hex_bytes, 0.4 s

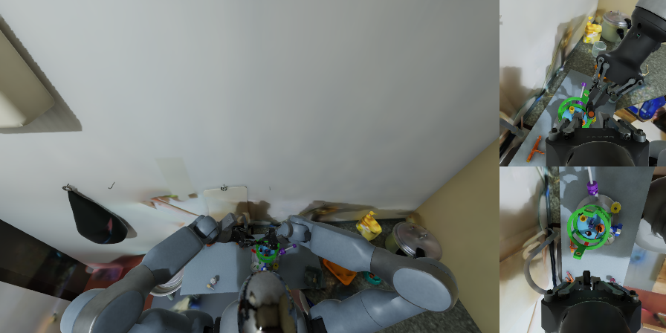R 57 933 388, -41 89 20, 9 25 -96, 14. L 16 892 380, 63 76 16, 40 -14 -91, 29. Camera 1313, 0 72 70, 100 1 0

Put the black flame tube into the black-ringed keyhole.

800800800800800800FFF8037F8849805809819FFF
